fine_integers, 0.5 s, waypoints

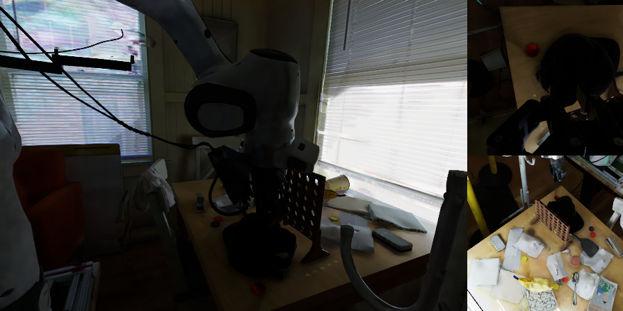R 452 20 183, 20 29 -94, 7 95 31, 34. Camera 182 -374 431, 43 88 -22, 90 -43 2
45160,1984,18288,1408,29179,4476,3389

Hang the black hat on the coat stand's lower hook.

49917,1649,8536,2495,28702,4924,2829
